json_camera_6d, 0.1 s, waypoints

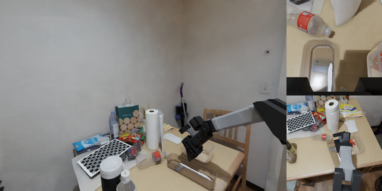R 271 357 646, -42 76 49, 69 -8 72, 28. Camera 525, -4 -99 -14
{"arm": {"position": [0.271, 0.357, 0.646], "rotation": [-0.590, -0.643, 0.488, 0.688, -0.083, 0.721], "gripper": 0.028}}

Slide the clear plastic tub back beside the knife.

{"arm": {"position": [0.273, 0.369, 0.642], "rotation": [-0.589, -0.626, 0.511, 0.695, -0.070, 0.715], "gripper": 0.027}}
